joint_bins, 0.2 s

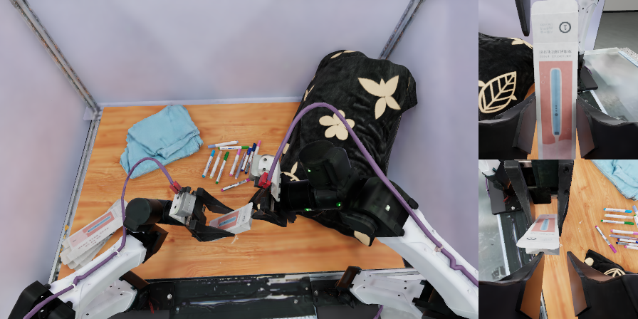R joints 49 72 91 -56 -27 -17, 155 -26 349, 12 83 -54, 99 -16 -2, 28. L joints -31 64 25 61 67 -20, 143 30 273, -16 -98 15, -99 16 2, 48. Camera -34 21 902, 49 -2 -87, -2 -100 1

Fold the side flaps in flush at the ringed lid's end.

128 128 128 128 128 128 82 128 128 128 128 128 128 107
